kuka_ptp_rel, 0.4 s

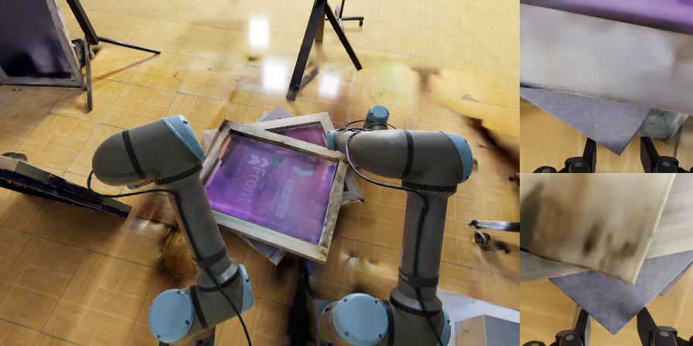R joints -93 -141 -87 -44 88 -95, 681 -409 59, -1 0 -100, 100 3 -1, 42. L joints -66 -132 -107 -29 91 124, 591 353 58, 0 0 -100, -99 17 0, 42. Camera -110 -8 1224, 53 3 -85, 2 -100 -2

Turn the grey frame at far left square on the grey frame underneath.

R: PTP_REL {A1 0.56, A2 -1.11, A3 2.66, A4 -1.55, A5 0.14, A6 -1.86}
L: PTP_REL {A1 0.91, A2 1.20, A3 -2.80, A4 1.61, A5 0.16, A6 -1.37}
L: GRIP(42.2)
